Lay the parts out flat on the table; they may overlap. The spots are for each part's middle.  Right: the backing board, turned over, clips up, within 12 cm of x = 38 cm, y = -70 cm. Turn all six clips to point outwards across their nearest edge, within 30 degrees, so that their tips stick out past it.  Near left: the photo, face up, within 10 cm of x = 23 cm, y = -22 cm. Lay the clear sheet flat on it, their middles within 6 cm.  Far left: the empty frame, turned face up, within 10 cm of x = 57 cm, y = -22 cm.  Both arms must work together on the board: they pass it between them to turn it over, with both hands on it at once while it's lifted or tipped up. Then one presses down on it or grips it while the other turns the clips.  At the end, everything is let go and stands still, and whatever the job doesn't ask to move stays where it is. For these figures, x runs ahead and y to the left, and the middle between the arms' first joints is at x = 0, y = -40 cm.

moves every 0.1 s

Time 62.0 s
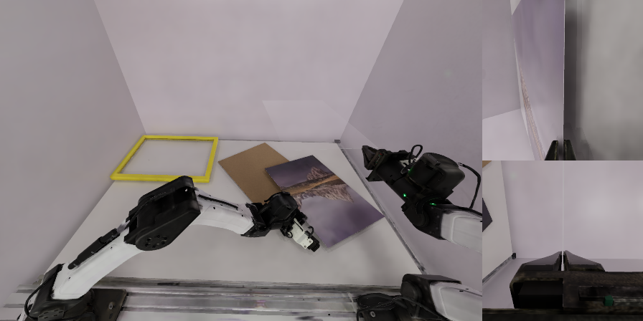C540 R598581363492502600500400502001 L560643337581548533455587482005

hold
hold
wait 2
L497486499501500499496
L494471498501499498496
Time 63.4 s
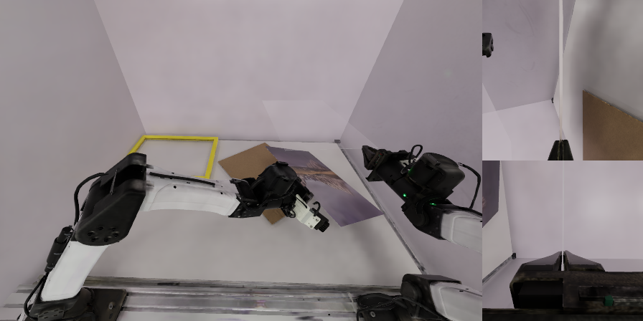C540 R598581363492502600500400502001 L555609336585539535465592484001

L466475488498492505500
L460488486498488506500
L466506488497489506500
L465517487497486506500
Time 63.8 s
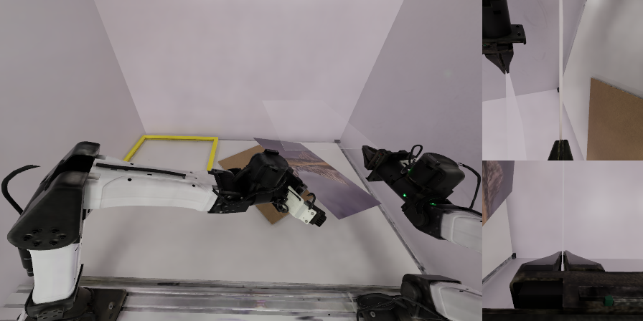C540 R598581363492502600500400502001 L545595332583538540466592482001

L461522489497483506500
L459524491498482505500
L457514490499480503500
L455507491500479501500
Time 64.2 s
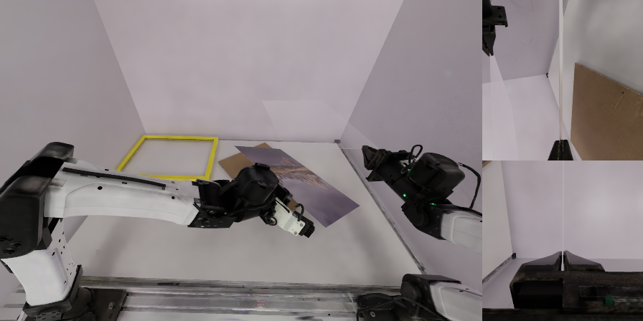C540 R598581363492502600500400502001 L534599327575543550465590475001

L457506493500479500500
L455507492500478500500
L454510493500477501500
L455514494500478502500
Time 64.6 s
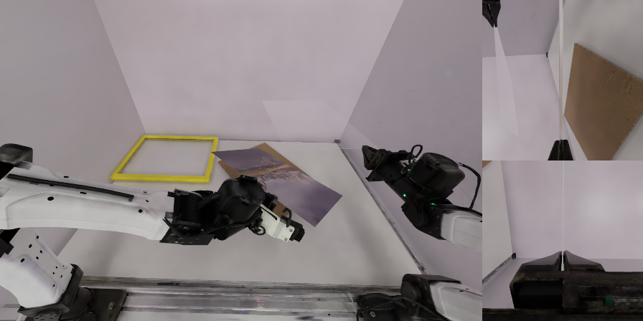C540 R598581363492502600500400502001 L522596323567541562472591470001

L452516493500478503500
L448517493500477504500
L450518493500478505500
L448518492501477505500
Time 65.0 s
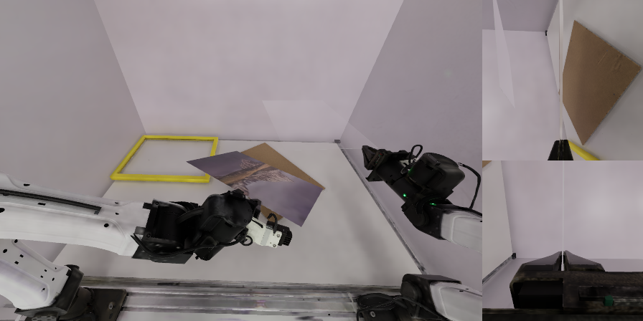C540 R598581363492502600500400502001 L511595320557540572479591466001

L446520492501476505500
L448523493501478507500
L446525493501478507500
L443526493502477507500
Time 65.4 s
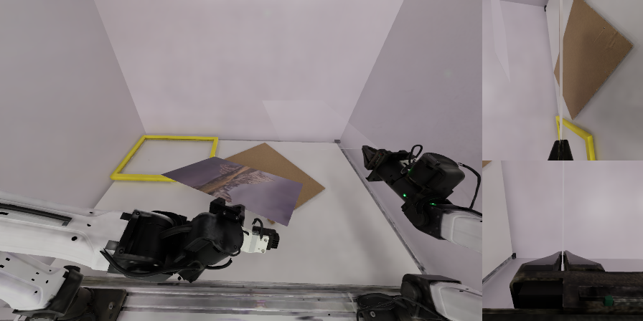C540 R598581363492502600500400502001 L500596316545541579486591461001

L446527494502479508500
L445528493503478508500
L443529493503478508500
L447527494504480508500
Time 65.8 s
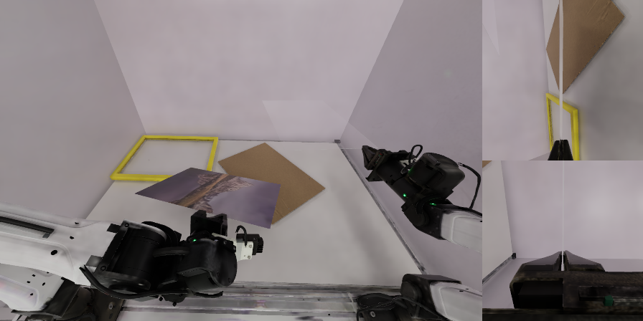C540 R598581363492502600500400502001 L488600312532544584492590456001

L445527493505480508500
L443527494506479509500
L449525495507481509500
L454528497508484510500
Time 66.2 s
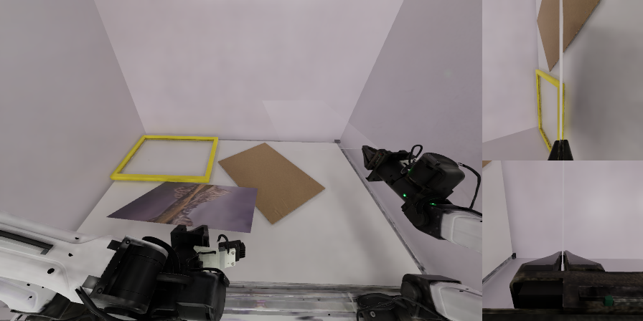C540 R598581363492502600500400502001 L477605309519546586498588453001

L459527498508486509500
L469530500509490508500
L476536501509493508500
L481541500507496508500
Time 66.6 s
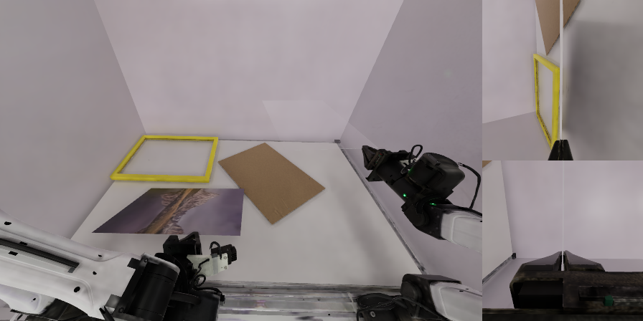C540 R598581363492502600500400502001 L470613308509544590501590456001

L485542498505497507500
L489542495504498505500
L492543493503499503500
L492546492501499503500
